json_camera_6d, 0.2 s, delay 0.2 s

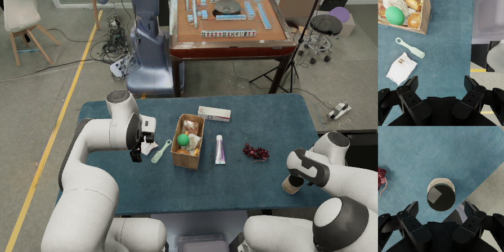R 501 229 1043, 0 57 82, 69 60 -41, 85. L -198 100 942, 3 57 82, 1 82 -57, 85. Camera 1134, -1 -57 -82
{"right": {"position": [0.501, 0.229, 1.043], "rotation": [0.724, -0.568, 0.392, 0.690, 0.596, -0.411], "gripper": 0.085}, "left": {"position": [-0.198, 0.100, 0.942], "rotation": [1.000, -0.025, -0.016, 0.011, 0.818, -0.575], "gripper": 0.085}}

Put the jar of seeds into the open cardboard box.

{"right": {"position": [0.502, 0.244, 1.064], "rotation": [0.724, -0.570, 0.389, 0.690, 0.595, -0.411], "gripper": 0.085}, "left": {"position": [-0.198, 0.100, 0.942], "rotation": [1.000, -0.025, -0.016, 0.011, 0.818, -0.575], "gripper": 0.085}}
